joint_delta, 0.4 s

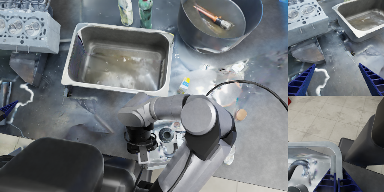R joints 62 -168 -63 -125 46 -69 -39, 95 -173 89, -66 -25 -71, -34 94 -2, 6. L joints 65 51 69 -130 125 51 136, 251 420 217, 77 -30 -57, -37 -93 -2, 103. Camera 182 -169 874, 24 6 -97, 17 -98 -2

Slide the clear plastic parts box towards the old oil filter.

R524493471533479498536494
